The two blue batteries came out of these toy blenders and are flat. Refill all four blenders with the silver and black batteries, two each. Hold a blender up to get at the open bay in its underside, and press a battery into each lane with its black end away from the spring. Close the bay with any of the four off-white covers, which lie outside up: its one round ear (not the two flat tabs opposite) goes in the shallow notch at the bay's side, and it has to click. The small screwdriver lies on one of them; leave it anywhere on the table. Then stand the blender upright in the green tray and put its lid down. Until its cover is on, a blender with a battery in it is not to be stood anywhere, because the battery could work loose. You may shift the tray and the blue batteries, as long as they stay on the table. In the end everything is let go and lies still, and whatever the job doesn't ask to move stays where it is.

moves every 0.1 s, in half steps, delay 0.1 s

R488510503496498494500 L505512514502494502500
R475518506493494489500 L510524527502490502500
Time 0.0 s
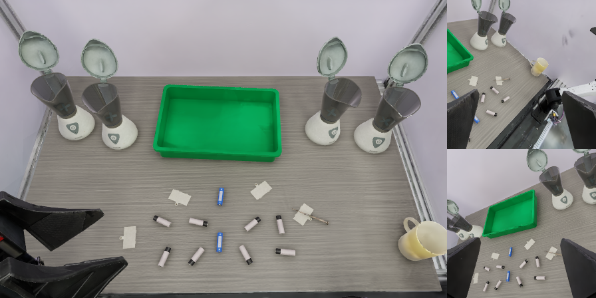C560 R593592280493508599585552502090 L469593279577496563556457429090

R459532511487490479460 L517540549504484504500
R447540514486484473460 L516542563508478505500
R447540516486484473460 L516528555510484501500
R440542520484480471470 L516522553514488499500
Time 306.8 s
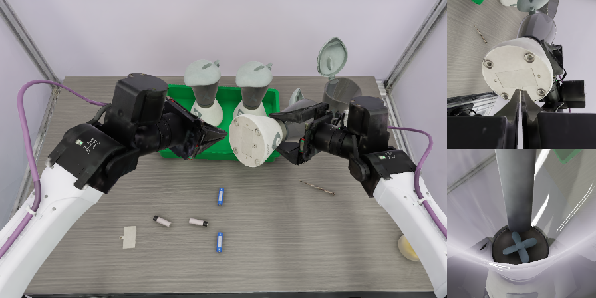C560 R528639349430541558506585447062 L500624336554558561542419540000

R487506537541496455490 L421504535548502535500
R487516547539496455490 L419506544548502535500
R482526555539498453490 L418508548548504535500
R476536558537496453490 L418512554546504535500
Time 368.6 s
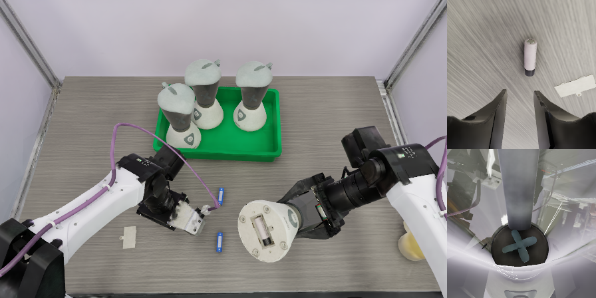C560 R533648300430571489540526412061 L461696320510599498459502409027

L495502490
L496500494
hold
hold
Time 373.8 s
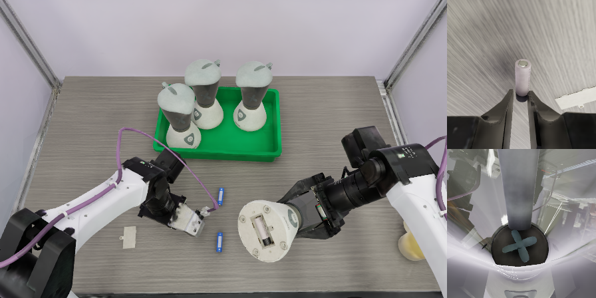C560 R533648300430571489540526412061 L460700320510599498460502409013

L539404489532518498490
L549400487540520497490
L549400489542518495490
L547404487545514493490
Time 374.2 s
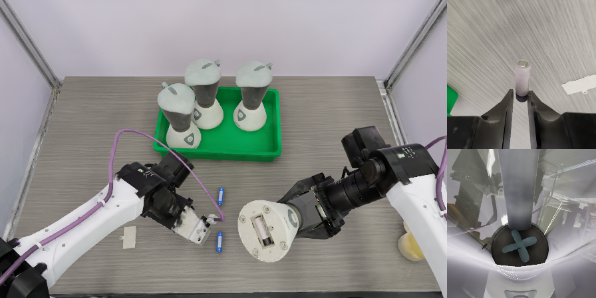C560 R533648300430571489540526412061 L469686318514598512448518416013

L547406489545512493490
L547408487547512491490
L551406490549510487490
L553406492551510486490
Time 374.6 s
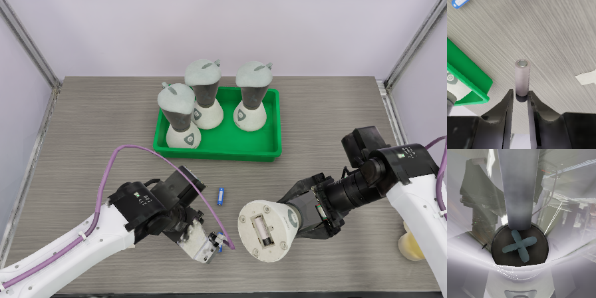C560 R533648300430571489540526412061 L477674313519594528439534428013

L553406492553510484490
L553408492553508482490
L551410492554508480490
L549410489554508478490
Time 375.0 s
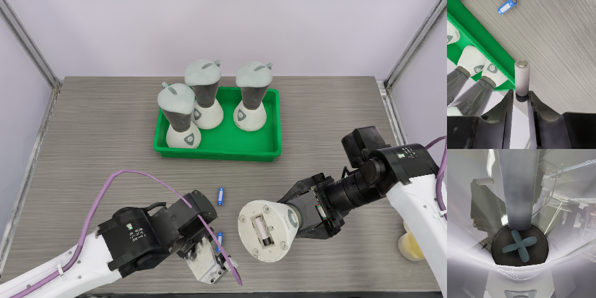C560 R533648300430571489540526412061 L486662309529585545434551445013

L545412489554508478490
L541416487554508478490
L539418485554508480490
L539414481554508480490
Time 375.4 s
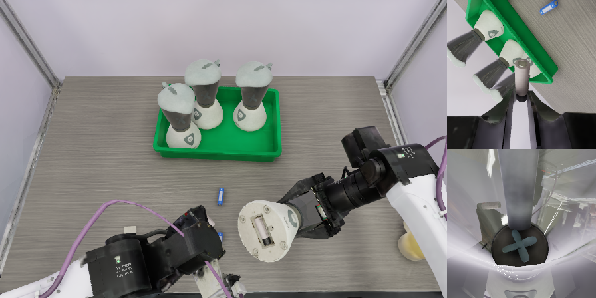C560 R533648300430571489540526412061 L493651304541570558435567464013

L540408477554510478490
L538404473554510476490
L534400468552510476490
L535396464550510475490
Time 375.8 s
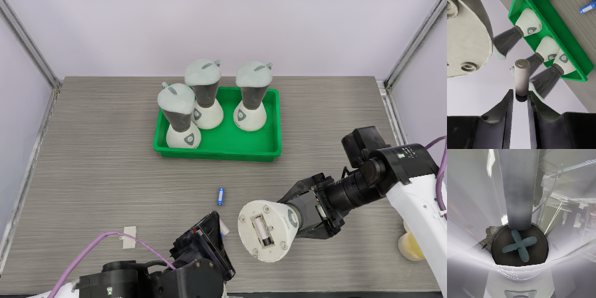C560 R533648300430571489540526412061 L501640298552553566438577487013

L537396462550512473490
L534420478540506477490
L526444494529500480490
L520464507521496483490
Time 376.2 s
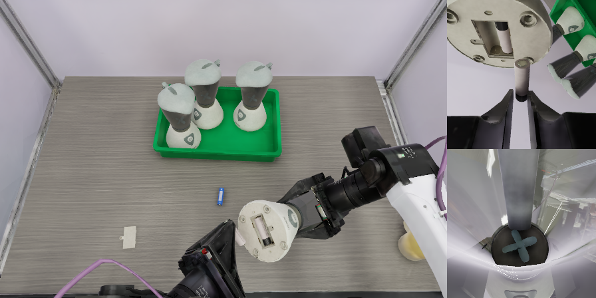C560 R533648300430571489540526412061 L507629292562537569443582508013

L520478507517496487490
L520490505513498489490
L520492503511498489490
L518490503511498489490
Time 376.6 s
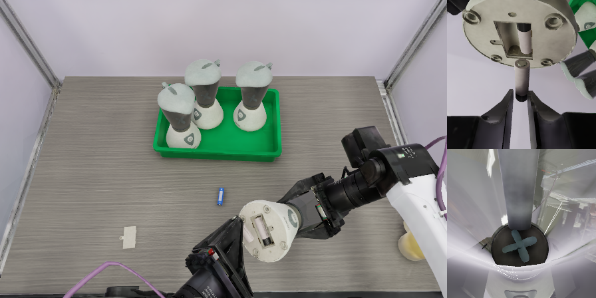C560 R533648300430571489540526412061 L510627292564532570445583513013

L516490503509496489490
L510492503507496490490
L504494504505496490490
L498494504505496490490
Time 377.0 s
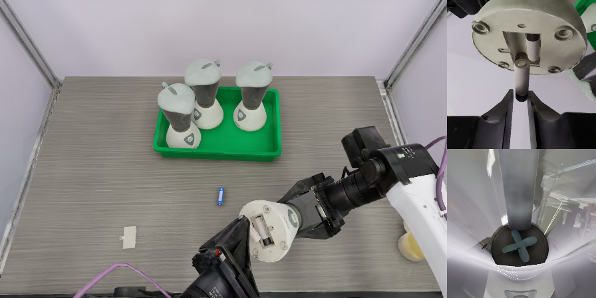C560 R533648300430571489540526412061 L513627292565530570446583515013

L498494504505494490490
L496496504503494490490
L496496504503494492490
L496496502503496492490
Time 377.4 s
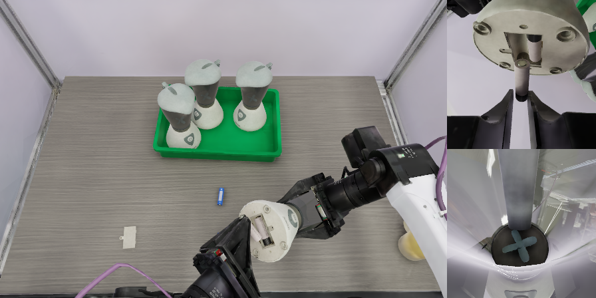C560 R533648300430571489540526412061 L513627293564528571447583515013

L498494502502496494490
L498494500
L498492500
L498496500
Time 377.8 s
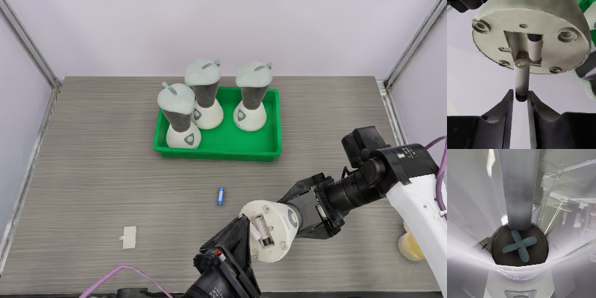C560 R533648300430571489540526412061 L512626293564526573448584515013

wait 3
L502504498
L506506496498500498490
L510510499
L512512503
L516518507
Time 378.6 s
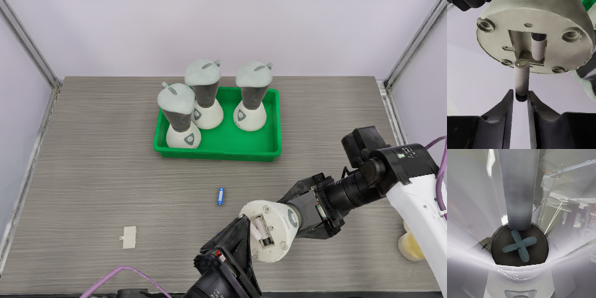C560 R533648300430571489540526412061 L513626292564525573450585516013

L519522509
L523520510
L526516508
L524502508
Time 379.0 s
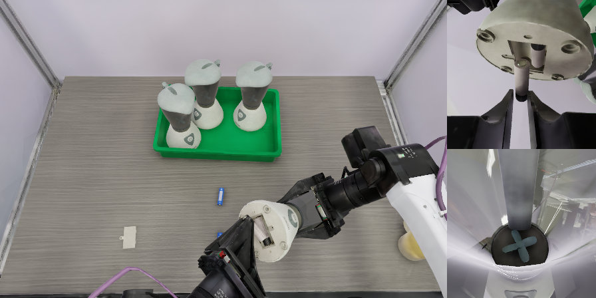C560 R533648300430571489540526412061 L515628293564525573450585516013

L522488508498502498490
L520480507
L520472505498504494490
L522476508498504494490
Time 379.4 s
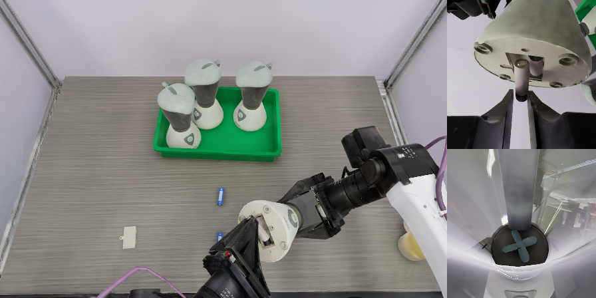C560 R533648300430571489540526412061 L516628293564525573449585516013

L524486508498504494490
L524496508498504496490
L524500506498504494490
L524502498498506494490
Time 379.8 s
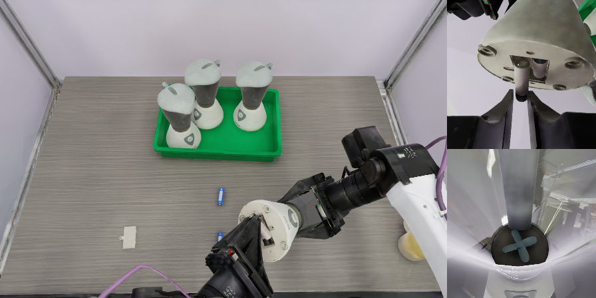C560 R533648300430571489540526412061 L518628294564525573449584516013

L523506494498506494490
L529516480496508494490
L534524470494510496490
L537532460490514497490
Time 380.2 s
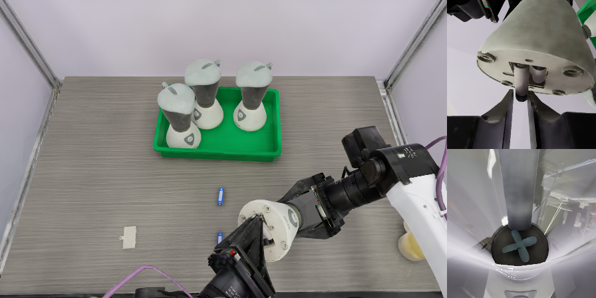C560 R533648300430571489540526412061 L519629293565525572450585516013

L537534457488516497490
L535536458486518499490
L539542459482524501490
R500500504 L541546457480530503490
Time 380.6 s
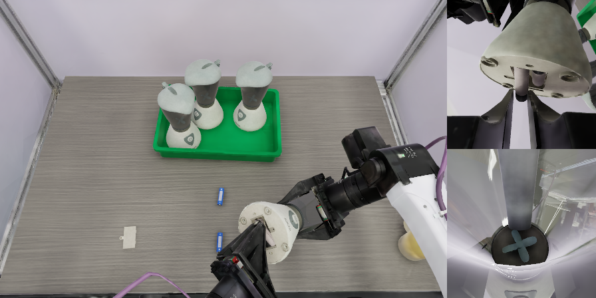C560 R533648299430571488541526413061 L519630291565524572451586515013

R500500506 L541546457480530505490
R500500506 L541550457477536506490
R498498506 L543552459474544506490
R498496506 L543558461472548506490
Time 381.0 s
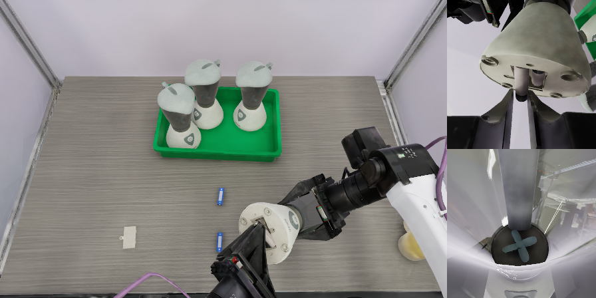C560 R533649299431572488541525413061 L519631291566525571453587513013

R496496506 L543560461472550506490
R496494504 L541562463473548508490
R496494504 L540564467473546510490
R496494502 L541562465477542510490
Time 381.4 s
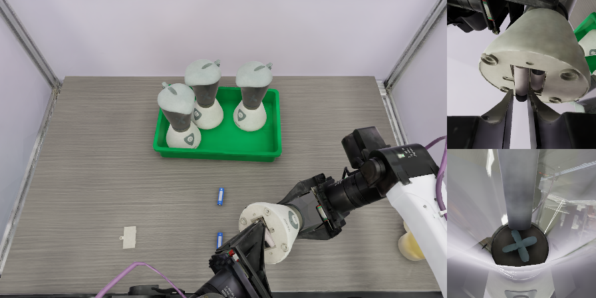C560 R533649300432572489541526412061 L520632292573528563456589512013

R498494502 L539560461479536513490
R498494500 L537556457483534513490
R498494498 L537556457483532513490
R496494498 L535556456483530513490
